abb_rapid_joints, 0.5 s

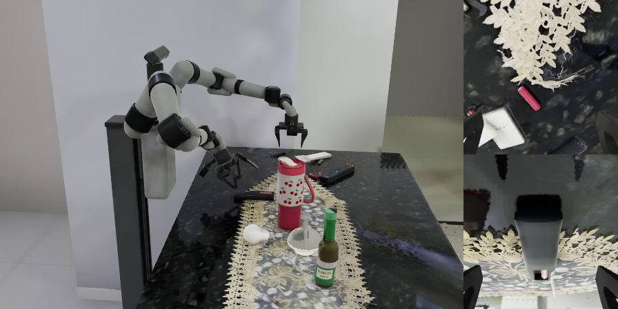R joints -57 58 -95 -145 -82 6 -77, 284 -44 68, 48 -3 -87, 6 100 0, 89. L joints -47 60 -42 -106 -17 31 -85, 486 276 109, 0 0 -100, -100 -2 0, 89. Camera 438 -1755 800, -9 93 -34, 100 10 0
T_ROB_R: MoveAbsJ [-56.8,58.3,-95.4,-145.3,-82.2,6.0,-77.0], vmax, fine, tool0;
T_ROB_R: g_MoveTo 88.8;
T_ROB_L: MoveAbsJ [-47.5,60.0,-42.5,-106.0,-17.1,31.2,-85.4], vmax, fine, tool0;
T_ROB_L: g_MoveTo 89.4;

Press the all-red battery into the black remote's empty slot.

T_ROB_R: MoveAbsJ [-55.2,57.2,-96.1,-142.1,-84.0,5.7,-74.6], vmax, fine, tool0;
T_ROB_R: g_MoveTo 66.1;
T_ROB_L: MoveAbsJ [-43.7,61.6,-39.0,-104.9,-10.8,39.3,-79.8], vmax, fine, tool0;
T_ROB_L: g_MoveTo 35.5;
